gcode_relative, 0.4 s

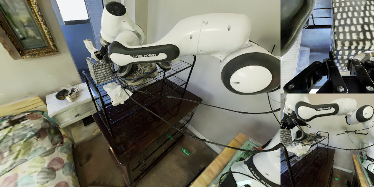R 829 339 455, 65 3 -76, -4 100 1, 26. Camera 165 524 742, 63 -42 -65, -55 -83 0

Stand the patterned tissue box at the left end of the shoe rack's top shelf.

G91 G1 X0.4 Y0.2 Z-5.0 A0.0 B0.0 C0.0 S0.0
